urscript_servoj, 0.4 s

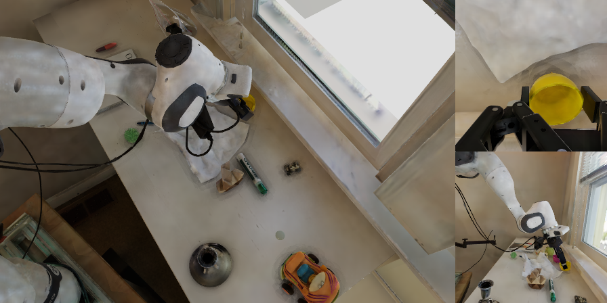R joints 9 12 -15 -128 -7 167 18, 648 -77 33, 44 -13 -89, 28 96 0, 58. Camera 234 -392 812, 33 30 -90, 65 -76 -1
servoj([0.1493, 0.2102, -0.2667, -2.2424, -0.1175, 2.9201, 0.3068])
rq_move(86)

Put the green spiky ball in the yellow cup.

servoj([0.1581, 0.1775, -0.2736, -2.2371, -0.1284, 2.8789, 0.3128])
rq_move(28)
